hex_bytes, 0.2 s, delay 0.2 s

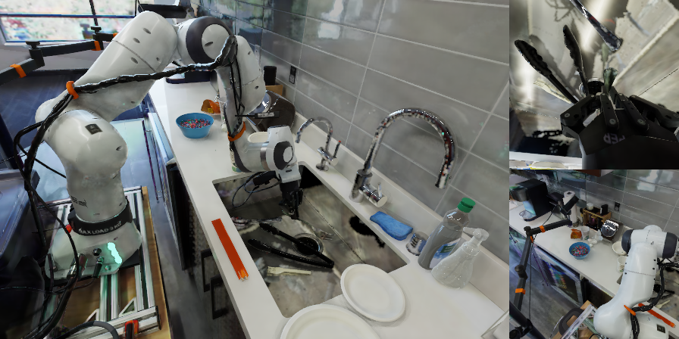R 192 727 769, 26 93 -26, 64 4 77, 15. Camera 803, 3 56 82, 100 -6 0

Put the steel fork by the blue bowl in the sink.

82C7FC86A80680C800FFF
